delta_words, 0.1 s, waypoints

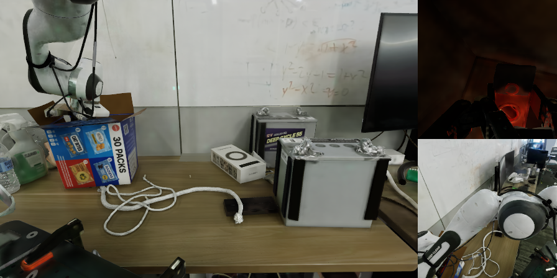R -488 323 761, -26 96 -12, -36 2 93, 45. Camera 424, -1 33 95, 100 2 0

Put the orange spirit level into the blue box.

R right 2 down 2 away 4 tipaway 1 cw 1 tipright 1 close 40
